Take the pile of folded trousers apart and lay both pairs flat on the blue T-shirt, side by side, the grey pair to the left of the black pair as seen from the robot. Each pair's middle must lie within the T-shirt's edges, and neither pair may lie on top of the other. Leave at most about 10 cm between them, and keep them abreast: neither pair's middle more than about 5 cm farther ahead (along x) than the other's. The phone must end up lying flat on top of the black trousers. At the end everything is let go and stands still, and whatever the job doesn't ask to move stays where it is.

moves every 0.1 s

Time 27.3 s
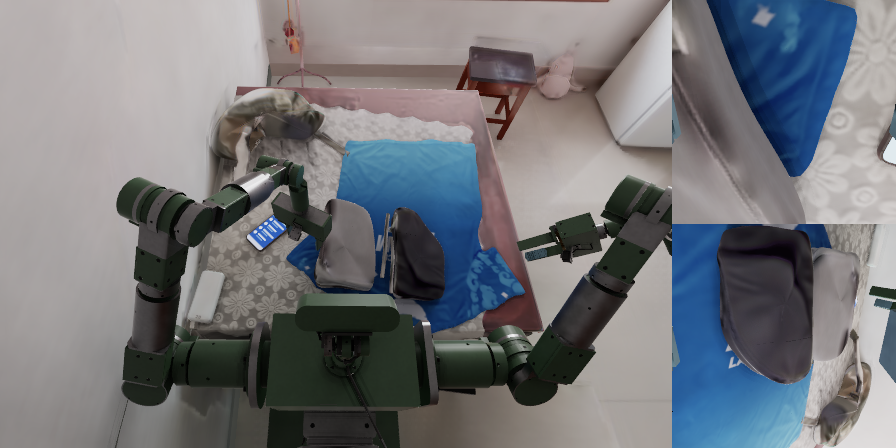C561 R622711350421561496439421496082e627613319 L480740371502600495413505549086e447615317

L477506506499506497500e505501496
L477505508500506497500e505501497
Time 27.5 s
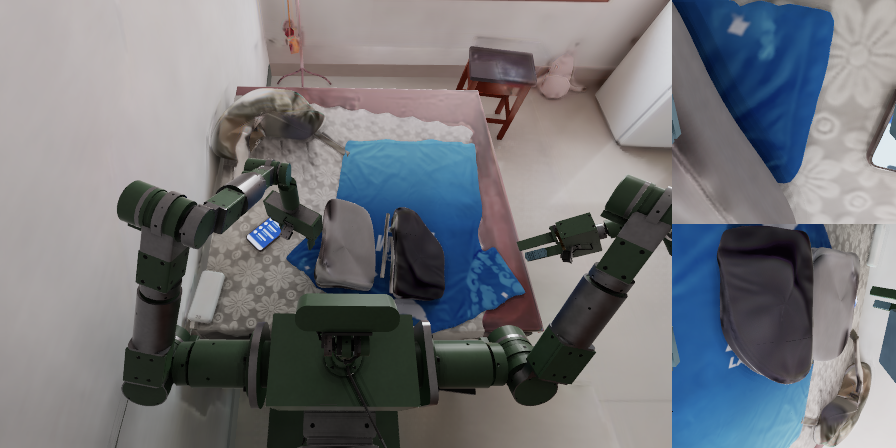C561 R622711350421561496439421496082e627613319 L475741372504600494416507553086e449615316

L478504509502506497500e504501497
L478502510503505497500e504500496
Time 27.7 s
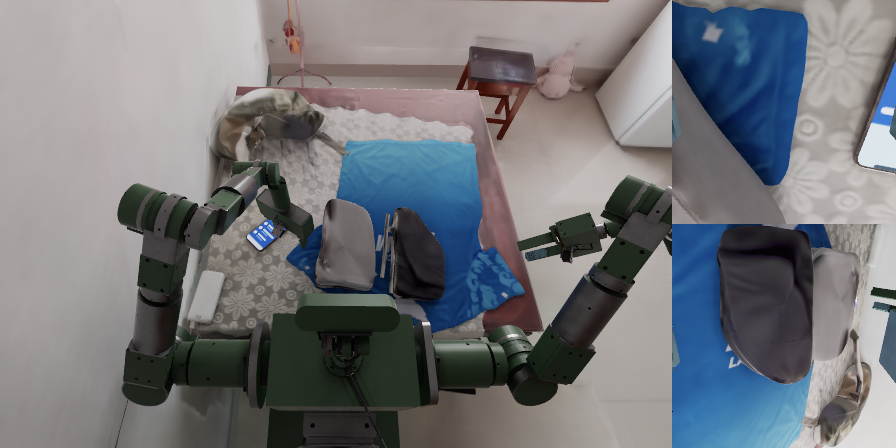C561 R622711350421561496439421496082e627613319 L470742374506600496419508557086e449615315

L477500511503504497500e504501496
L477499511504504497500e504501497
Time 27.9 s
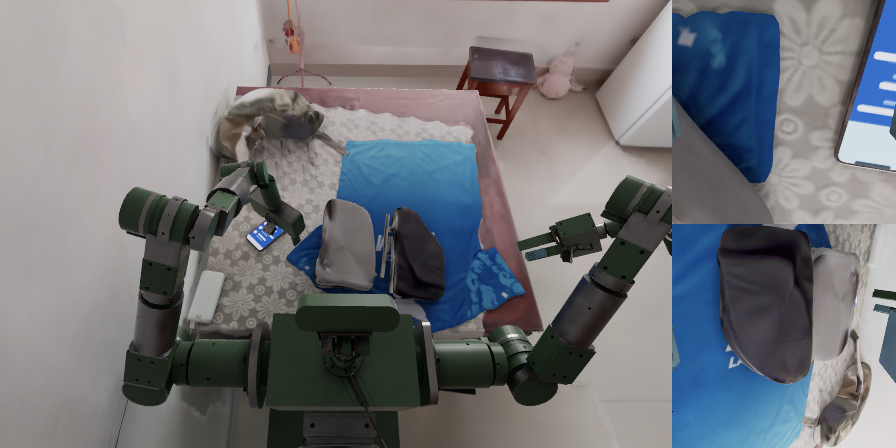C561 R622711350421561496439421496082e627613319 L465742377509600498421508561086e450616314

L478499512505504497500e503501497
L478498512505504498500e503501498
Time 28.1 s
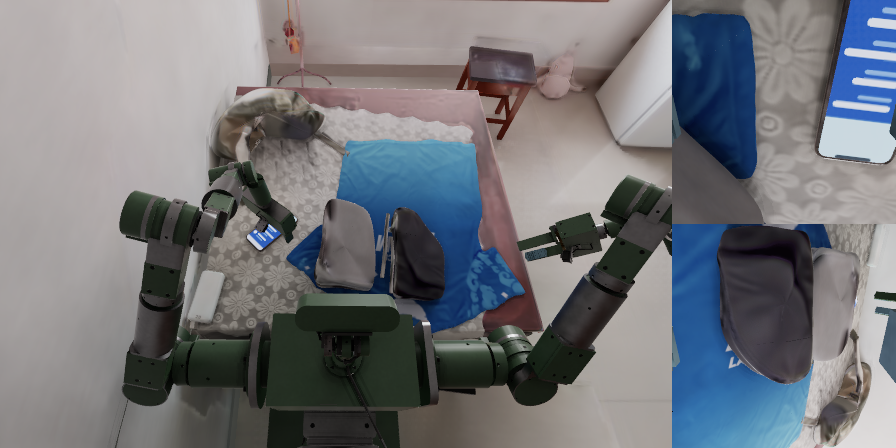C561 R622711350421561496439421496082e627613319 L460742379511599501423508564086e451616314

L479496511505504498500e503501498
L481496511505503498500e503501498
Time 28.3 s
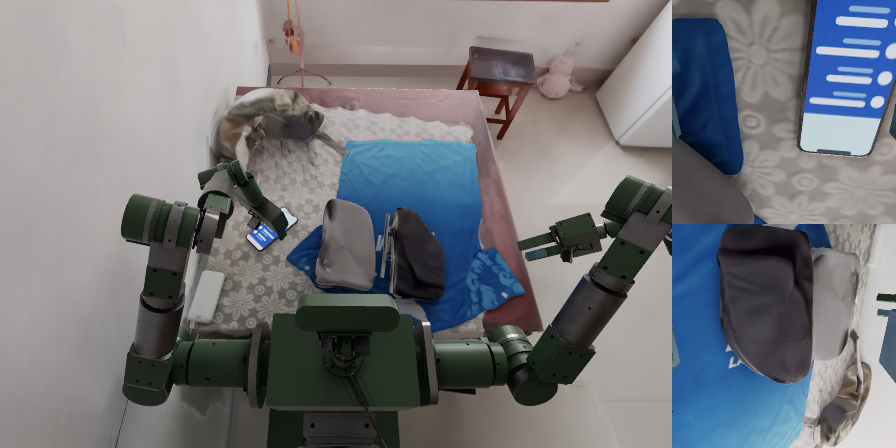C561 R622711350421561496439421496082e627613319 L455741381512599505426506567086e452616313

L482496511505502499500e503501498
L483496509505502500500e502501498
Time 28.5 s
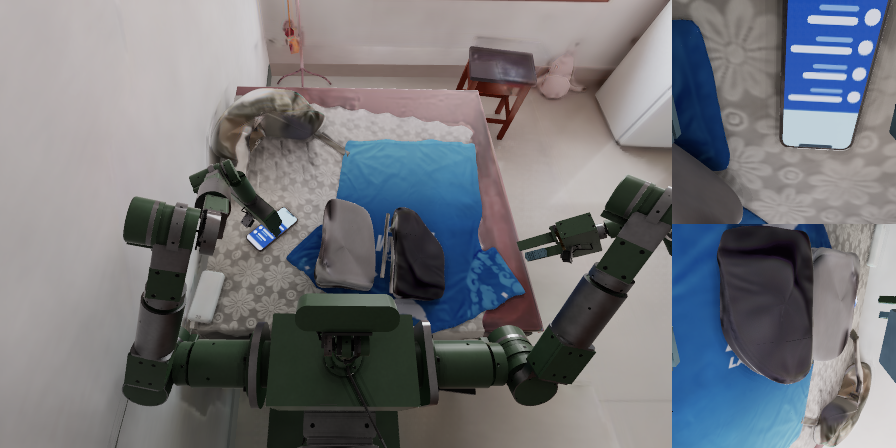C561 R622711350421561496439421496082e627613319 L451740384513599508427504568086e452616313

L485496508504502500500e501500498
L487496507503502500500e501500499
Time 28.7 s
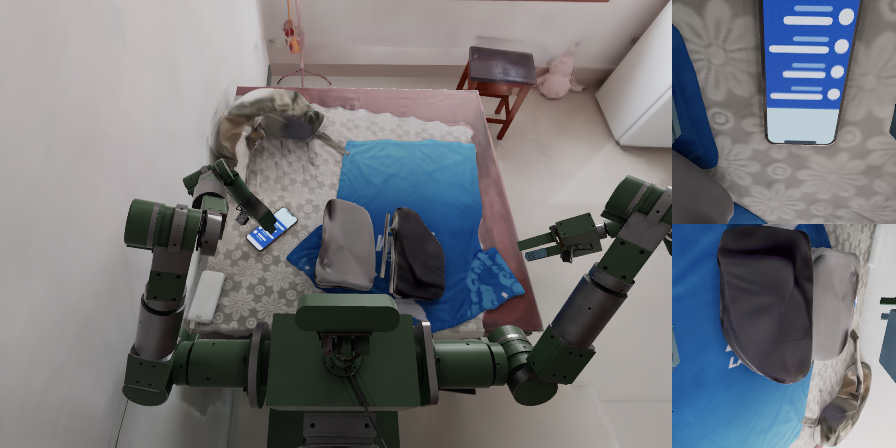C561 R622711350421561496439421496082e627613319 L448739385513599511428502569086e452616313

L490497505503501500500e501500499
L493497504e501500498
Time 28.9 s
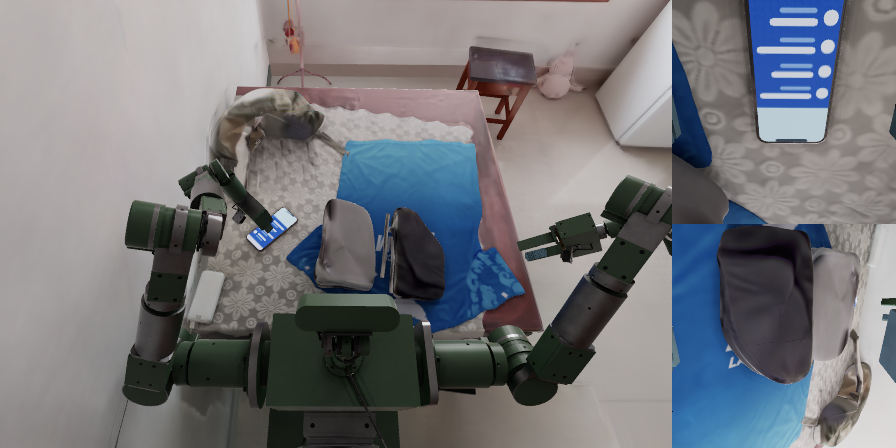C561 R622711350421561496439421496082e627613319 L446739386513598513428501570086e453616313

L496498502501500500500e501500499
Le500500499
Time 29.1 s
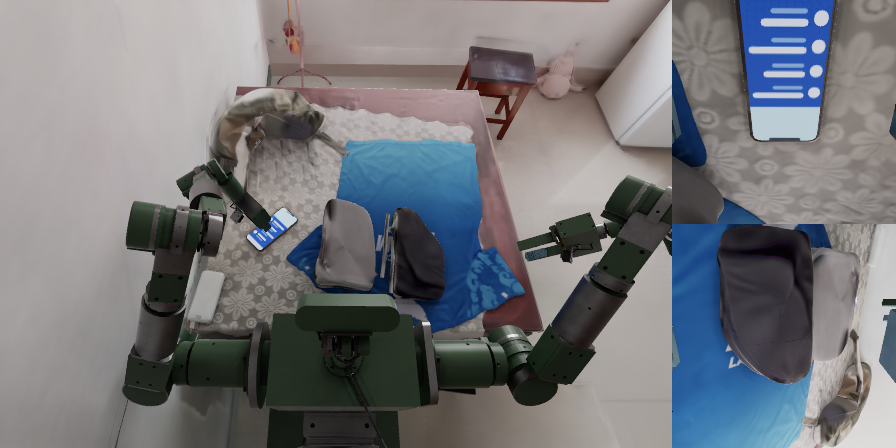C561 R622711350421561496439421496082e627613319 L445738387513598513428500570086e453616312

hold
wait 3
L501511502
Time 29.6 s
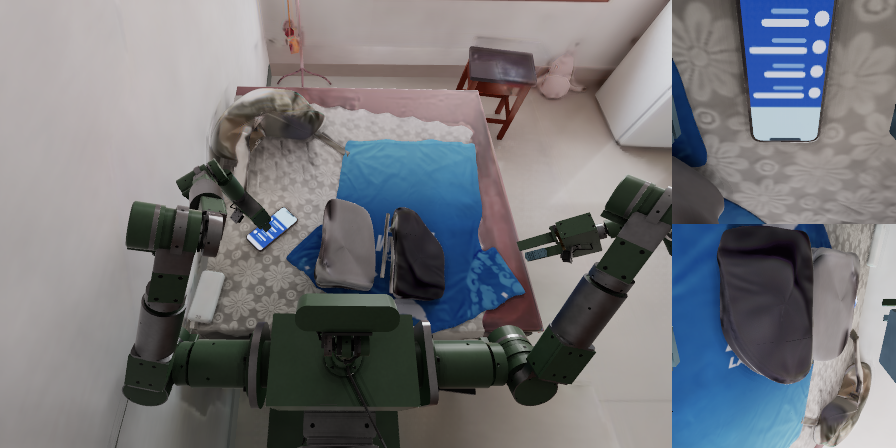C561 R622711350421561496439421496082e627613319 L445739387513598514428500570086e453617313

L503522504
L505530505e481502525
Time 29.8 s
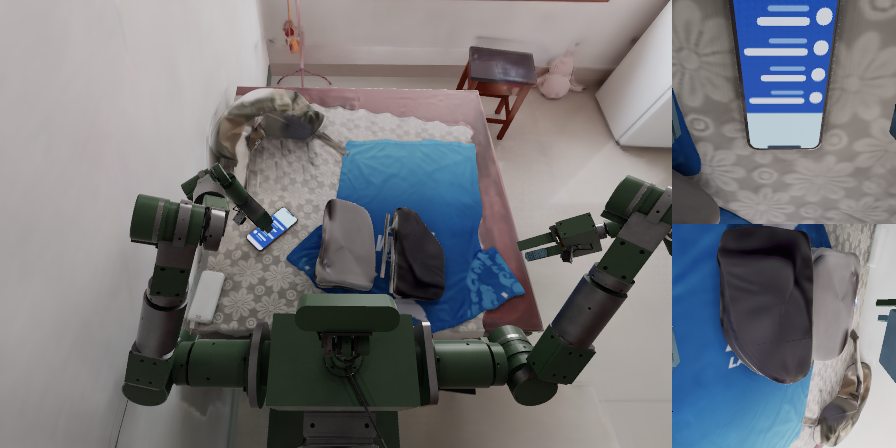C561 R622711350421561496439421496082e627613319 L446744388513598514429499570086e451618317

L505534506500501500500e476503530
L505533505
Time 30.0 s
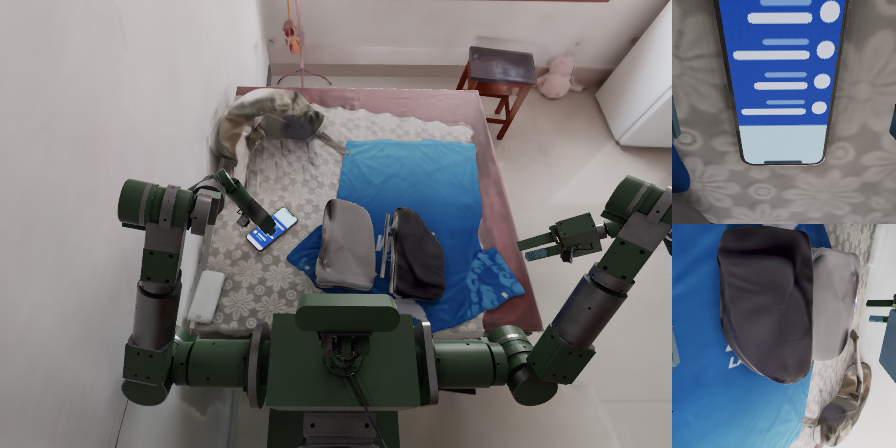C561 R622711350421561496439421496082e627613319 L447751390513598514429499570086e447618323

L504532504
L503526504
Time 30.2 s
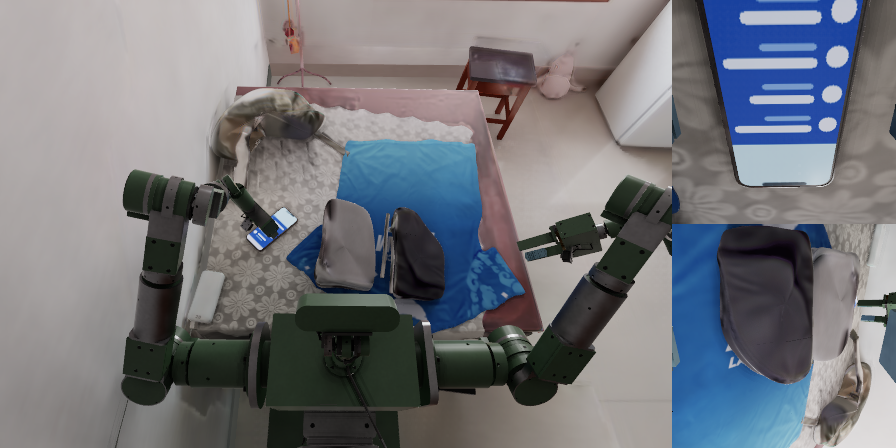C561 R622711350421561496439421496082e627613319 L448758391513598514429499571086e445621328

L503520503e486507520
L502517502e485505517
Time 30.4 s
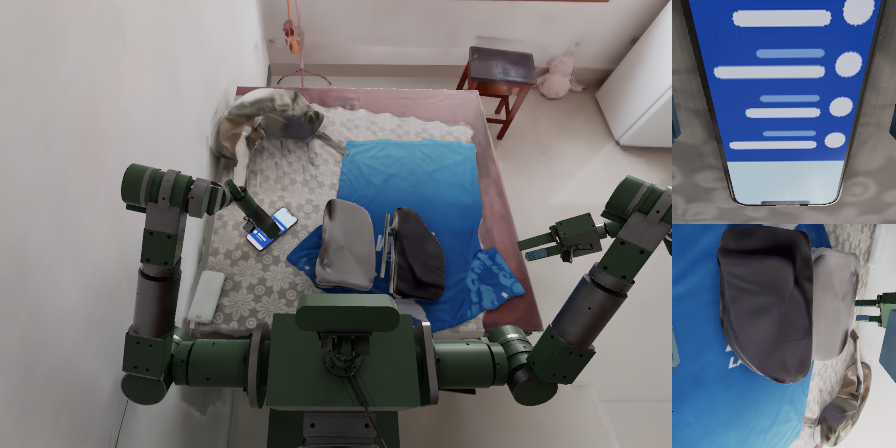C561 R622711350421561496439421496082e627613319 L449762391513598514429499570086e443622332

L502515501
L502513501
